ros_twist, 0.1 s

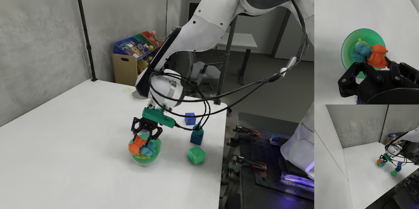R 620 72 88, 29 42 -86, 86 27 43, 58. Camera 355 572 641, 29 -79 -53, -94 -35 0

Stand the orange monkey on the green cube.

twist: {linear: {x: -0.004, y: 0.000, z: 0.023}, angular: {x: 0.00, y: 0.00, z: 0.00}}
gripper: {position: 0.018}
